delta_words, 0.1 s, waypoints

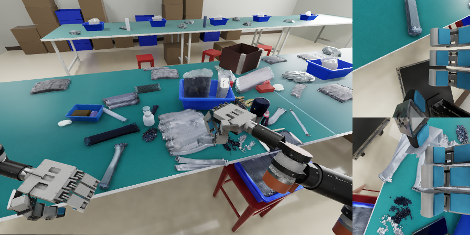R 160 490 433, -3 100 -5, 1 -5 -100, 0, tips -97 -74 129, -83 -87 117, -50 -87 91, -26 -103 87. L -348 574 185, 3 100 4, 95 -4 31, 18, tips -99 70 133, -89 98 124, -63 114 123, -35 126 114. Base. Head 0 41. Camera 655, 0 66 75, 100 -1 0

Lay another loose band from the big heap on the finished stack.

R right 3 tipaway 0t500500500i499499501m500500500 L right 1 up 1 tipleft 1 open 1t500500500i500499499m500499500r500499499 B500500500
